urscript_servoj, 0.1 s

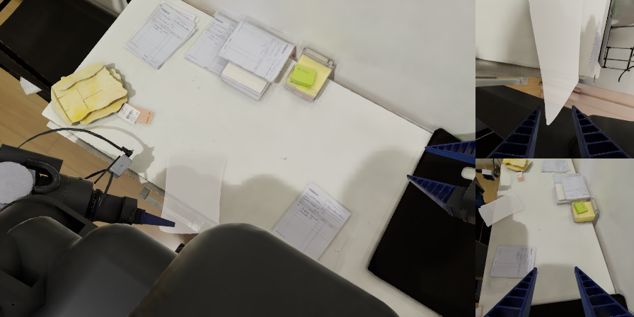R joints -51 -70 11 -101 -114 88 -133, 380 -161 204, 7 72 -69, 99 -10 0, 54. L joints 57 34 20 -137 108 70 95, 90 165 8, 32 -80 -51, 19 -47 86, 46. Camera 139 25 699, 20 12 -97, 51 -86 0
servoj([-0.8913, -1.2277, 0.1903, -1.7613, -1.9957, 1.5361, -2.3154]) # right
rq_move(121) # right
servoj([0.9990, 0.5875, 0.3489, -2.3984, 1.8769, 1.2195, 1.6565]) # left
rq_move(142) # left

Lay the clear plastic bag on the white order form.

rq_move(120) # right
rq_move(154) # left
